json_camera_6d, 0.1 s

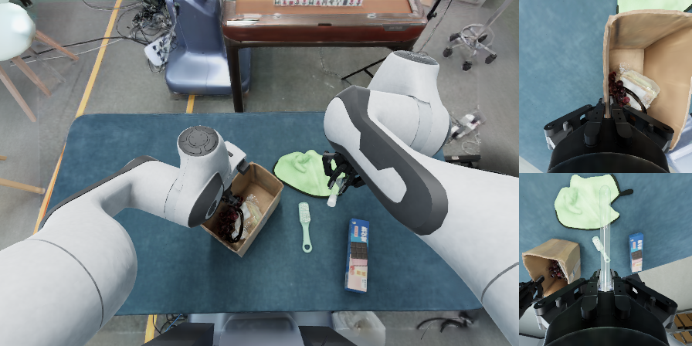R 197 30 655, -15 65 75, 91 39 -16, 19. L -107 69 750, -1 38 92, 79 57 -23, 7. Camera 869, 0 -38 -92
{"right": {"position": [0.197, 0.030, 0.655], "rotation": [0.393, -0.654, 0.646, 0.907, 0.390, -0.157], "gripper": 0.019}, "left": {"position": [-0.107, 0.069, 0.750], "rotation": [0.615, -0.726, 0.307, 0.789, 0.570, -0.231], "gripper": 0.007}}

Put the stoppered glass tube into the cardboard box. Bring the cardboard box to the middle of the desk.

{"right": {"position": [0.196, 0.025, 0.648], "rotation": [0.407, -0.632, 0.659, 0.897, 0.413, -0.158], "gripper": 0.000}, "left": {"position": [-0.107, 0.071, 0.757], "rotation": [0.614, -0.728, 0.305, 0.789, 0.569, -0.230], "gripper": 0.000}}
